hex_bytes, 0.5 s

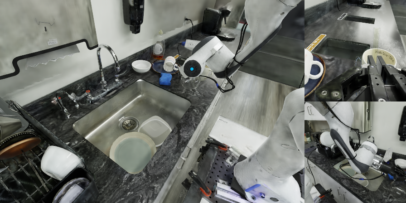R 307 364 818, 38 28 88, 92 -5 -38, 9. Camera 542, 4 66 75, 100 -7 0

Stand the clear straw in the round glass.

78880482180A7FF811FEA
